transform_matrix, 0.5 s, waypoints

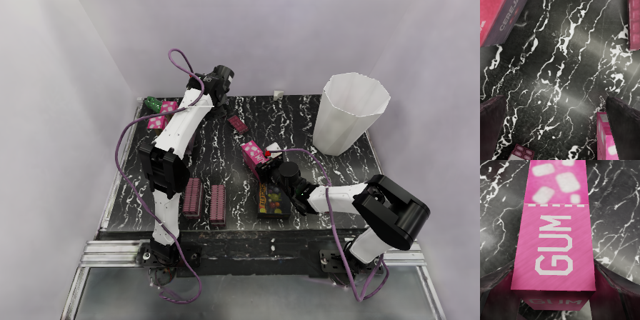R 326 -11 99, 80 53 -29, 56 -83 5, 54. L 450 187 215, 49 31 -82, 50 -86 -2, 92. Camera -103 45 850, 51 4 -86, 3 -100 -2
right matrix: 0.217 0.561 0.799 0.326 0.202 -0.826 0.526 -0.011 0.955 0.047 -0.292 0.099; gripper: 0.054
left matrix: 0.713 0.504 0.488 0.450 0.401 -0.863 0.306 0.187 0.575 -0.023 -0.818 0.215; gripper: 0.092

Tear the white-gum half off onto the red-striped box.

right matrix: 0.145 0.518 0.843 0.298 0.113 -0.855 0.506 0.050 0.983 0.022 -0.182 0.163; gripper: 0.013
left matrix: 0.714 0.506 0.485 0.433 0.403 -0.862 0.307 0.170 0.573 -0.024 -0.819 0.211; gripper: 0.093
